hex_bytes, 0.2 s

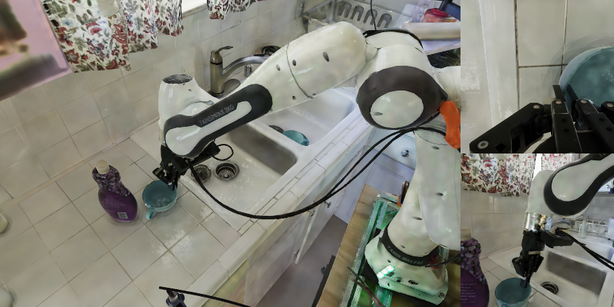R -176 716 541, -15 98 -16, -67 -22 -71, 7. Camera 761, 0 73 68, 100 0 0

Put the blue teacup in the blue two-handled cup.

80480A7E17F57F97FCFFF
